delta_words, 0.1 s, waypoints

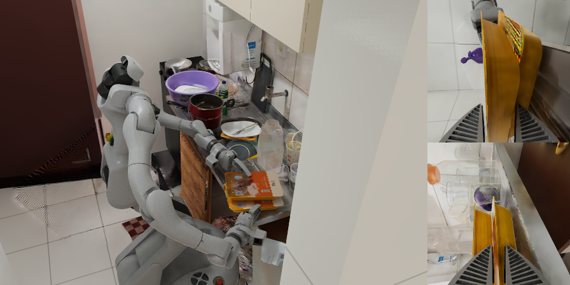R 189 1191 1244, 45 16 88, -7 99 -14, 16. L 153 1172 1424, 60 14 -79, -8 99 11, 46. Camera 1234, 0 56 83, 100 0 0

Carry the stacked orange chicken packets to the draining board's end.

R down 3 near 1 tipnear 1 open 1 L left 2 down 4 near 2 tipleft 1 open 3
